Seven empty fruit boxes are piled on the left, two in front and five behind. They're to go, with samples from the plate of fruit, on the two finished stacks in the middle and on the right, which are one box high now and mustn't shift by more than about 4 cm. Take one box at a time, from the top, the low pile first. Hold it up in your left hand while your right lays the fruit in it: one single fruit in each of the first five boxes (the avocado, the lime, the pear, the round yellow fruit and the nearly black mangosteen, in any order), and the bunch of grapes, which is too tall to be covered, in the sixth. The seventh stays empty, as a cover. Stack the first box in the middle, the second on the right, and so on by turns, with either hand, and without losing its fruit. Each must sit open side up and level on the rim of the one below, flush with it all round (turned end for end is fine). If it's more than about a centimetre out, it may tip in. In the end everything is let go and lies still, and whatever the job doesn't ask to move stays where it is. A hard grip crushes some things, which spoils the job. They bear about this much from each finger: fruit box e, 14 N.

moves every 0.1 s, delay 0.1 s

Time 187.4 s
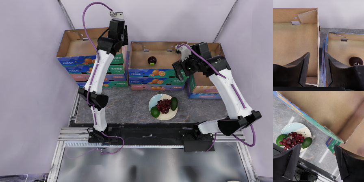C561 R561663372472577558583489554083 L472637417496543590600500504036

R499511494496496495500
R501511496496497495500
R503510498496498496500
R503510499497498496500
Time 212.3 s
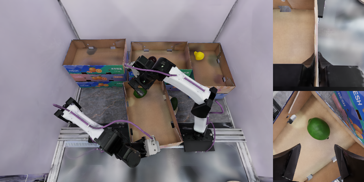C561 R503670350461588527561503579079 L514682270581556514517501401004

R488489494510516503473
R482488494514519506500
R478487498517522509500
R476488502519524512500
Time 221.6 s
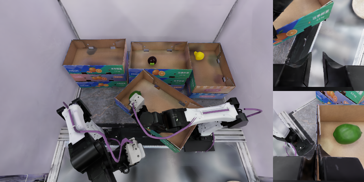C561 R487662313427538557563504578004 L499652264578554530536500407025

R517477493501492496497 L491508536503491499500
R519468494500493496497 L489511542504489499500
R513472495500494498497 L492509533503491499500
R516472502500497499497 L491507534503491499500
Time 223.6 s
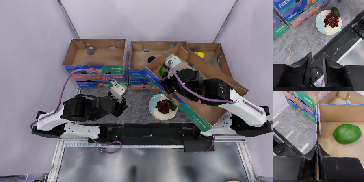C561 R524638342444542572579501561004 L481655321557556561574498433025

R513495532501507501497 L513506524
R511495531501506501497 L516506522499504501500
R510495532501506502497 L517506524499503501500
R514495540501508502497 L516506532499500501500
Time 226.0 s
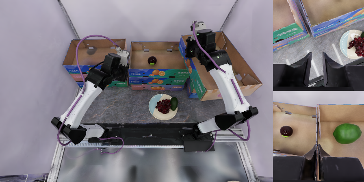C561 R567642396491546588599501510004 L478661370529565570592500461025

R526494550506504502497 L503494547504494497500
R525496551506503501497 L502495548503494497500
R521494547506502501497 L502494545503494497500
R522496546506502501497 L501495545503493497500
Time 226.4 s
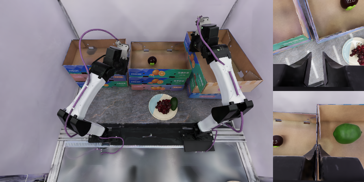C561 R576644406497547588600501502004 L477661381524565572595500468025

R524497546506502501497 L501495544504493498500
R526498546507502501497 L499496544504492498500
R526504547506503501497 L497497546503491498500
R524508547506502501497 L496497548503490497500
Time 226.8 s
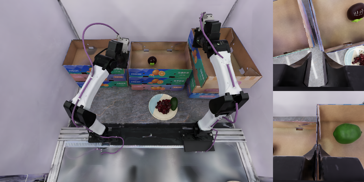C561 R584647416502547588600501497004 L476661392520565573596501473025

R520506544507502501497 L497497544503490497500
R518509544507501501497 L495500545502490498500
R516512544508501500497 L495502547501489498500
R511505536508499500497 L495502537501491498500
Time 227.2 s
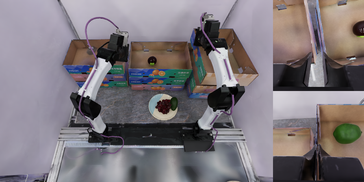C561 R590653425506548588600501493004 L475660404514564576598501481025

R510509534508499500497 L494506533500491499500
R509512531507499500497 L494508527498492499500
R509515529506500500497 L495502527500492499500
R508521526504500500497 L494505527500492499500
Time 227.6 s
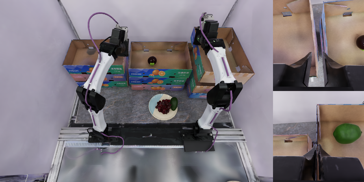C561 R592656431507545589600501492004 L475660413508563577599502488025

R507521522503499500497 L493509522498493499500
R507518518503499500497 L494508520498494499500
R507512517504499500497 L494507518499495499500
R506511516505499500497 L495508513499495499500
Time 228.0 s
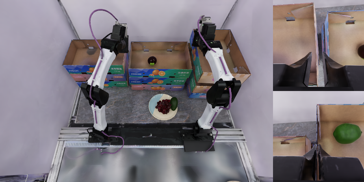C561 R592662434507545589600501491004 L474660419504563577600502493025

R506511515504499500497 L496508510499496499500
R505512514504499500497 L497506509499497499500
R506509513504499500497 L498505510500497499500
R506508513505499500497 L498506509
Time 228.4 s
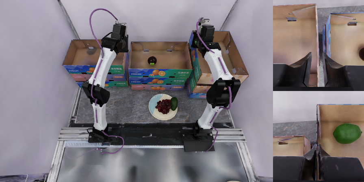C561 R592665435507545589600501491004 L473660420503564577600502494025

R506504512504499500497 L498507508
R506501511505499500497 L498507508
R506497511505499500497 L498507508
R506497511505499500497 L498506508
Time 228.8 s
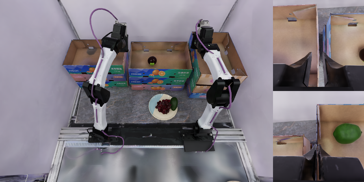C561 R592667435507545589600501491004 L473660421502564577600502495025

R506498510504499500497 L499503506
R506498510504499500497 L500499504
R505499509504499500497 L501495503
R502501507 L502494502
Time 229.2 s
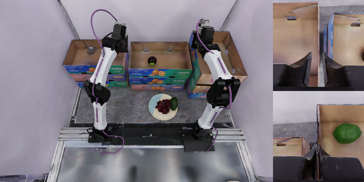C561 R594666436507543590600501491004 L472663422501566575600502497025

R499504505 L501495502
R498505503 L501496501
R498505501 L501498500
R499503500
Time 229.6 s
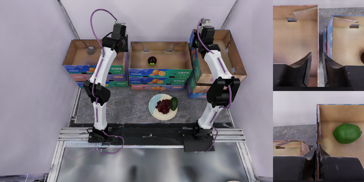C561 R594666438507541591600502492004 L472662423501564577600501497025

hold
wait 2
R500504500
R500509500500499500497
R500509500
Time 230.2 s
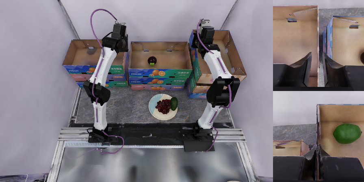C561 R594667438506541591600502492004 L472662423501564577600501497025

R500508500
R501503501
R501501502
R501503501
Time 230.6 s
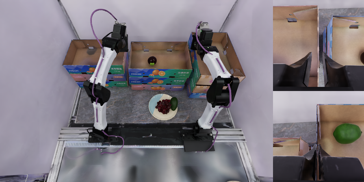C561 R594672438505543590600502493004 L472662423501564577600501497025

R502503500
R502502500
hold
R502500498
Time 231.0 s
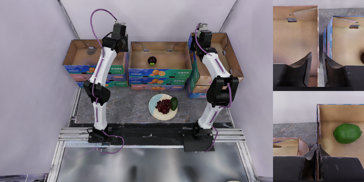C561 R594673439505541591600501493004 L472662423501564577600501497025

R502499497
R502499497
R502499497
R502499497
R501499497
R502499497
R501499497
R501499497
R501499497
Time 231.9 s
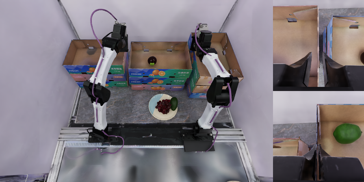C561 R594674439505541591600501494004 L472662423501564577600501497025

R501499497
R501499497
R501499498
R501500498
hold
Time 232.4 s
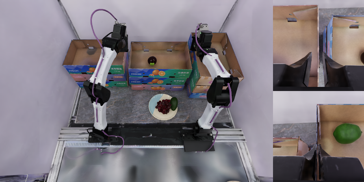C561 R594673439505541591600501494004 L472662423501564577600501497025

hold
hold
hold
hold
hold
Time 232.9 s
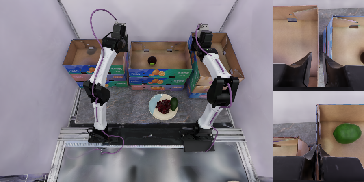C561 R594673438505541591600501494004 L472662423501564577600501497025

R500500500500500500514
R500500500500500500513
R500493499501500500512
R499486499
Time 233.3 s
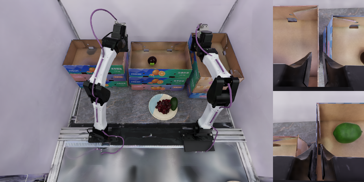C561 R594674438505542590600501494016 L472662423501564577600501497025

R499471496
R499457494
R496449486502498500500
R492450476500497500500
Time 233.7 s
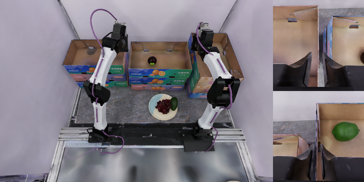C561 R594670436505544590600501494016 L472662423501564577600501497025

R487463464497496500500
R483475459494495500500
R483486468494495500500
R479495468492495500500
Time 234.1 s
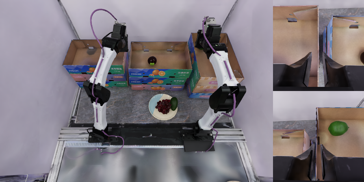C561 R594657425505545589600501494016 L472662423501564577600501497025

R475502467491494500500
R474503464491494500500
R475503459491495500500
R477505457491496500500
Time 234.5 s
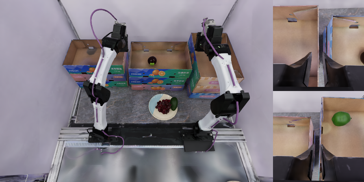C561 R590655416502550586600500497016 L472662423501564577600501497025

R477509457490497501500
R481512470491498501500
R481515470490498501500
R481517469490499501500
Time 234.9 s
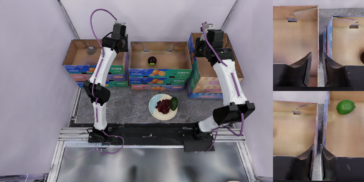C561 R585653402500555584600500500016 L472662423501564577600501497025

R478519463489499501500
R478519459489500502500
R479519459489502502500
R483520466490503502500
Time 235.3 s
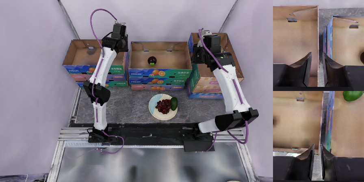C561 R579656389498562578600501501016 L472662423501564577600501497025

R483525468489504502500
R483528468488505502500
R484526472489504501500
R485530474489507502540
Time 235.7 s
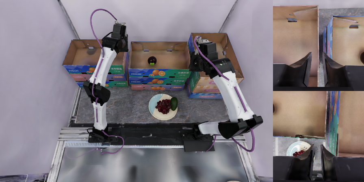C561 R575660378499568574600503499016 L472662423501564577600501497025

R487534475489509503540
R489532481491509502540
R488534481491510502522
R487534481492511503517
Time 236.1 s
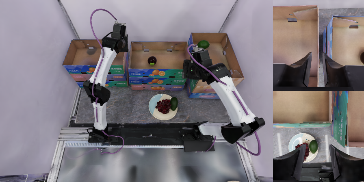C561 R571669368501575567600506492065 L472662423501564577600501497025

R489530484493510502506
R490534485492512502500
R490537486492515503500
R491534489493513502500
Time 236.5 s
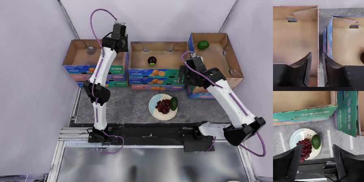C561 R569677362504579561598508483076 L472662423501564577600501497025

R491537488492514502500
R492537489493515502500
R493531492494513501500
R493532492494513501500
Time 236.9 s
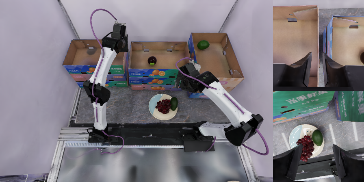C561 R567688357509584554595509470076 L472662423501564577600501497025

R493527495495513501500
R493531494494512500500
R493526496495509499500
R494523497496508499500
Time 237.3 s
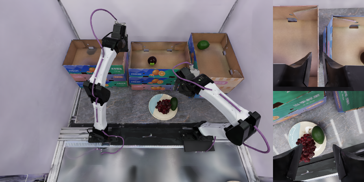C561 R566695354512586549591510459076 L472662423501564577600501497025

R495520499497507499500
R495520499497506499500
R495519499496505498500
R495518500496504498500
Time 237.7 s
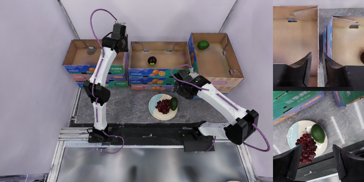C561 R565698352514587547588511453076 L472662423501564577600501497025

R495518500497504498500
R495518499497504498500
R495516498497503497500
R496513500497502497500
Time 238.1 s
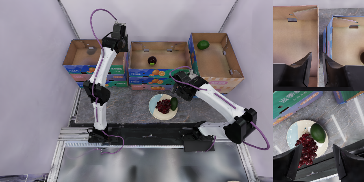C561 R564701351515588544585511449076 L472662423501564577600501497025

R497511501497501497500
R498510501498500496500
R498509501498500496500
R499509501498500496500
